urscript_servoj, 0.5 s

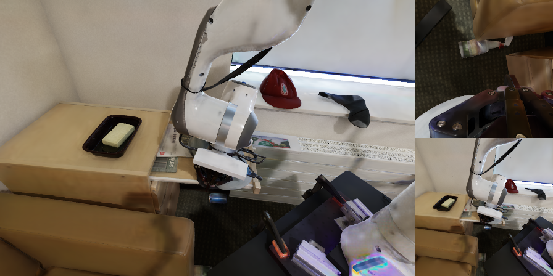R joints 29 33 -2 -139 77 164 -3, 383 171 -14, -5 25 -97, 75 65 13, 1. Camera 76 408 525, 62 -44 -65, -54 -84 6
servoj([0.4993, 0.5733, -0.0378, -2.4261, 1.3376, 2.8652, -0.0500])
rq_move(254)

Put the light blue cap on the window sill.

servoj([0.5178, 0.6617, -0.0994, -2.2626, 1.1339, 2.7665, 0.1329])
rq_move(255)
